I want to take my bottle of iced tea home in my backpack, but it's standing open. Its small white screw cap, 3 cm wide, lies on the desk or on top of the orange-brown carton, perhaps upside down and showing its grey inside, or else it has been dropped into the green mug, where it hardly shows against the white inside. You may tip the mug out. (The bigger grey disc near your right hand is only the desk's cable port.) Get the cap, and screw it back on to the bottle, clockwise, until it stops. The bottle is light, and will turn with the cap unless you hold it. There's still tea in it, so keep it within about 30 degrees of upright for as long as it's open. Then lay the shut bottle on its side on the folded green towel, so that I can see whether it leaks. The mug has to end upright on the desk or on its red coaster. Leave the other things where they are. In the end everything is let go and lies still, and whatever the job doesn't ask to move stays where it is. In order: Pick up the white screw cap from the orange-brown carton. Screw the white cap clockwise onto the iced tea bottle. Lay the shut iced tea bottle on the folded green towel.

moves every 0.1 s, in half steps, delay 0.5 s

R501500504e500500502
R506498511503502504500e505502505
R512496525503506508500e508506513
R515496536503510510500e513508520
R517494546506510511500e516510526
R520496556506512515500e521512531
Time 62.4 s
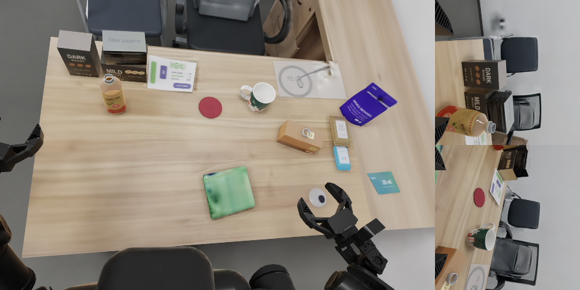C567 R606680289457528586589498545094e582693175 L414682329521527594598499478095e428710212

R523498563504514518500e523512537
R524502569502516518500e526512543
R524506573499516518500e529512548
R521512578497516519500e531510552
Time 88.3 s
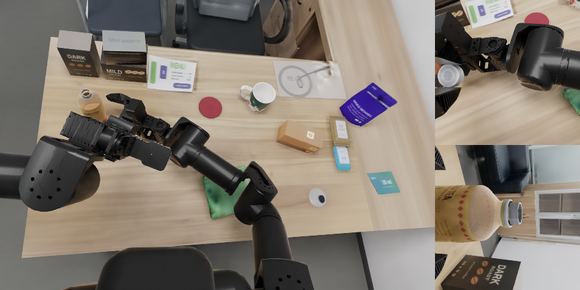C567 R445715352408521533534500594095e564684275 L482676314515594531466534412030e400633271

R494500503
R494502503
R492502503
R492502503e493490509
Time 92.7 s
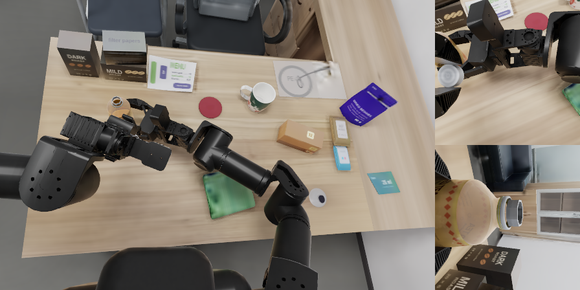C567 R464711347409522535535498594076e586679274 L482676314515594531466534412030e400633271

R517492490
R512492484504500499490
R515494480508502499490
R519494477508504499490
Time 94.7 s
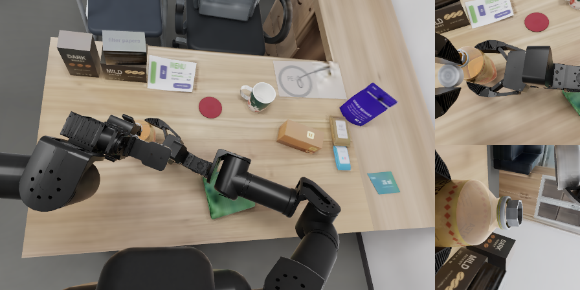C567 R480708332416519551545474585076e605676262 L482676314515594531466534412030e400633271

R499496490504502499490
R501496490
R500496488504500499490
R499496492
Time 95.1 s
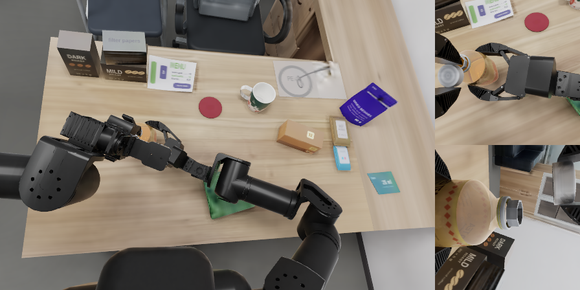C567 R481707330417518553547472584076e606675261 L482676314515594531466534412030e400633271

R499496492502502500490
R501496492
R501496490504500499490
R501496490506502499490
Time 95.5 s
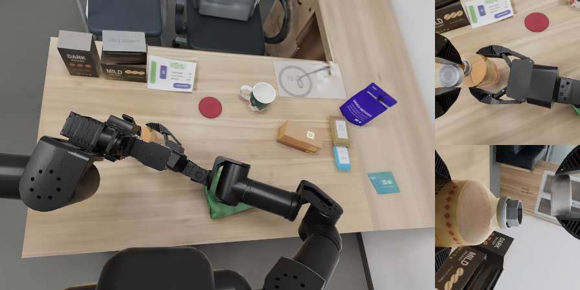C567 R481707329418518554547469582076e607675261 L482676314515594531466534412030e400633271

R499496490
R497496492
R499496496
R498496498
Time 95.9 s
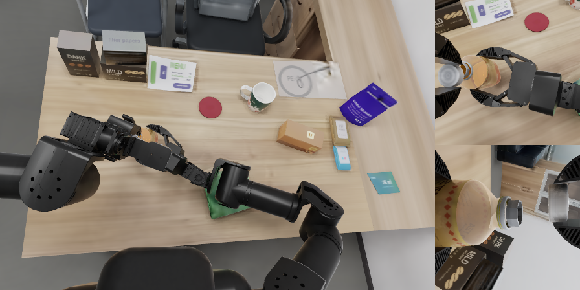C567 R482707328418518555548467581076e607675260 L482676314515594531466534412030e400633271

R498496498
R498496498
R498496498
hold
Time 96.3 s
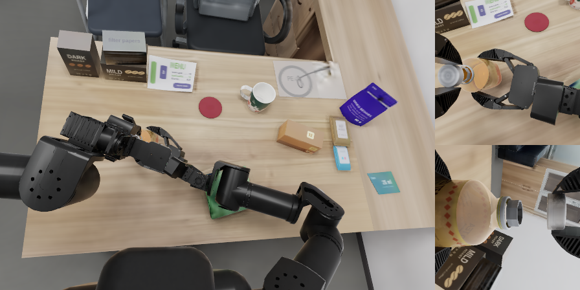C567 R482707326419517556548466581076e608675260 L482676314515594531466534412030e400633271

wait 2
L500504502
L501510506
L501512504
L501514504
L501514506
L501512504
L501512504e500496500
L501514506e500496500
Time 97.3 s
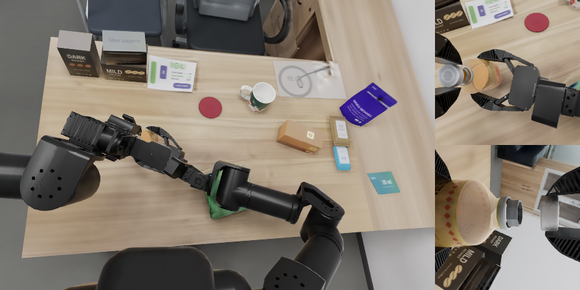C567 R482707326419517556549466581076e608675260 L482677314515594531466534412030e400634271

L499508506
L501508504
L503510504
L502512502
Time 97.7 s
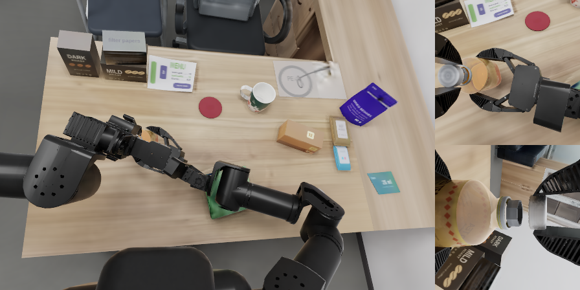C567 R482707326419517556549466581076e608675260 L483680315515594531466534412030e400635271

L503514504
L501514504
L503512504
L503512504
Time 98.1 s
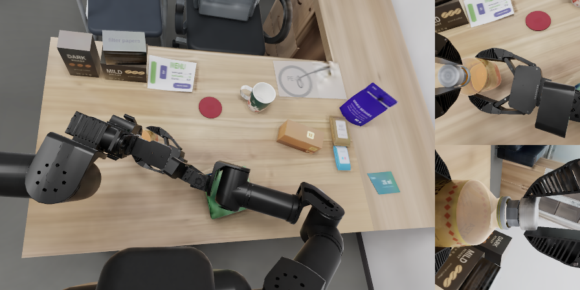C567 R482707326419517556549466581076e608675260 L482681316515594531466535412030e400635271

L503514504
L503514504
L500500500
R497494496 L500500500
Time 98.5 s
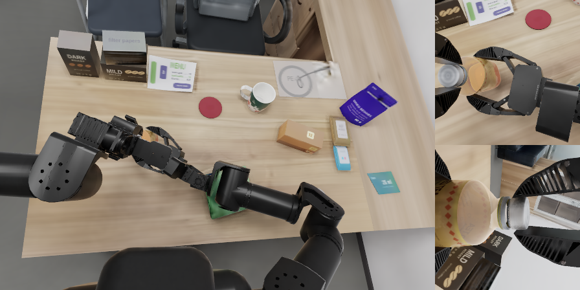C567 R482707326419517556549466581076e608675260 L483683316515594531466535412030e400636271

R498496498
hold
hold
L500502502505520505490
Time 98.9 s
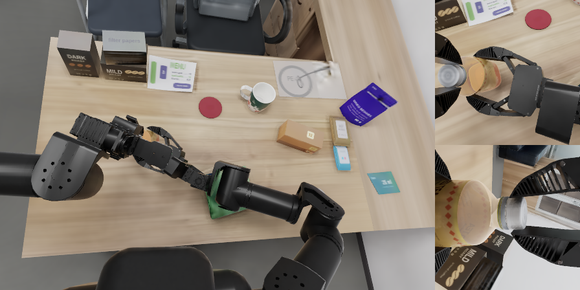C567 R482707327419518556549466580076e608675260 L483684317515594531466535413030e400636271

L500504502508538513490
L496504503508542515490
L496504503506544515490
L496504503506544515490
L496504503506544515490
